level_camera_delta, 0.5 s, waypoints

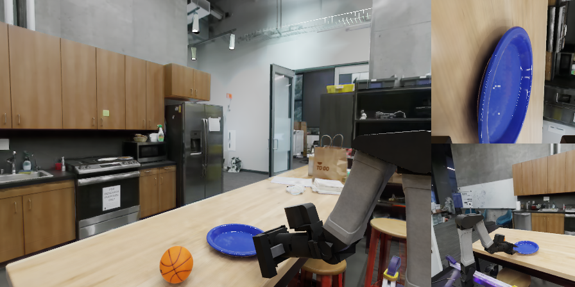R 167 345 672, -54 41 73, -24 -91 34, 29. Camera 406, 0 7 100, 100 -2 0

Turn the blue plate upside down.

R504517492497498497499
